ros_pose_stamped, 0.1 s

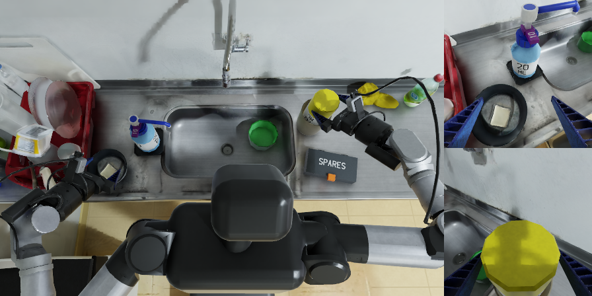R 460 -330 318, 74 57 -34, 61 -79 0, 103. L 247 416 302, 75 -32 -58, -39 -92 0, 103. Camera -18 29 1218, 33 0 -94, -1 -100 0
right_pose: {position: {x: 0.4604, y: -0.3303, z: 0.3175}, orientation: {x: -0.776, y: -0.265, z: -0.542, w: 0.184}}
right_gripper: {position: 0.1034}
left_pose: {position: {x: 0.2466, y: 0.4163, z: 0.3021}, orientation: {x: 0.871, y: -0.176, z: 0.449, w: 0.093}}
left_gripper: {position: 0.1034}

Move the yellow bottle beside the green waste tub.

right_pose: {position: {x: 0.4624, y: -0.3282, z: 0.3172}, orientation: {x: -0.775, y: -0.265, z: -0.543, w: 0.184}}
